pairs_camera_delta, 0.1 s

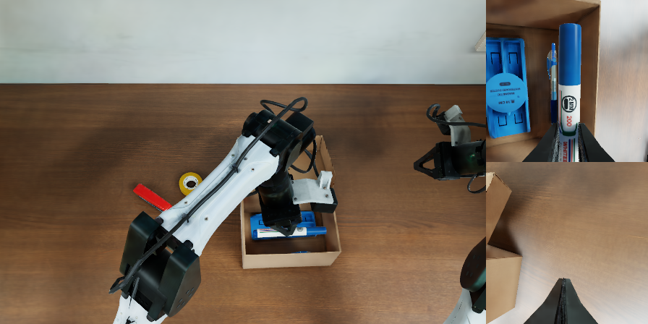R 365 8 831, -49 12 86, 87 4 49, 1. L 84 126 770, 25 72 65, 6 66 -75, 14. Camera 868, 2 -49 -87

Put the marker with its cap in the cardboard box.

R: position x=+0 y=+0 z=+0 grip=+1 | L: position x=+4 y=+2 z=-11 rotation rx=-0.5 ry=+1.8 rz=+0.0 grip=-14
